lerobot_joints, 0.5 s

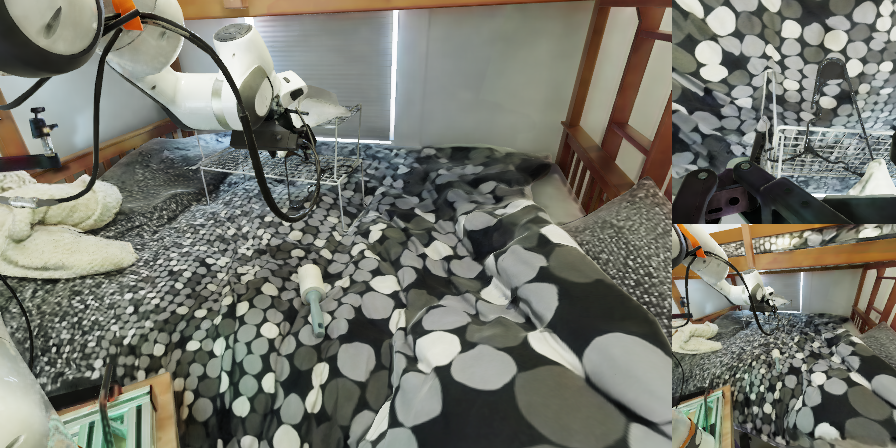R joints 27 10 21 -115 -5 158 0, 533 -483 341, 42 -34 -84, 64 77 1, 88. Camera -341 -242 651, 81 -32 -49, -40 -92 -5
{"j1.pos": 27.2, "j2.pos": 10.5, "j3.pos": 20.8, "j4.pos": -115.0, "j5.pos": -5.4, "j6.pos": 158.1, "j7.pos": -0.4, "grip.pos": 99}

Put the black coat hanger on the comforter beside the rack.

{"j1.pos": 28.1, "j2.pos": 12.2, "j3.pos": 20.1, "j4.pos": -112.9, "j5.pos": -7.7, "j6.pos": 158.2, "j7.pos": 1.7, "grip.pos": 99}
